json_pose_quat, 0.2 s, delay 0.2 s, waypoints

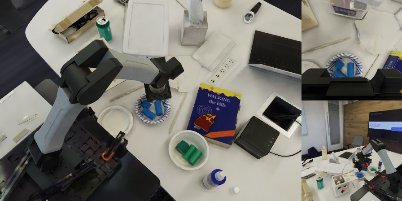R 432 -97 88, 26 20 -94, 75 -65 8, 44. Camera 86 -343 932, 34 29 -89, 65 -76 0
{"arm": {"position": [0.432, -0.097, 0.088], "rotation": [0.034, -0.895, -0.414, -0.163], "gripper": 0.044}}

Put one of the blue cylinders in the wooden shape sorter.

{"arm": {"position": [0.427, -0.095, 0.050], "rotation": [0.068, -0.895, -0.412, -0.155]}}
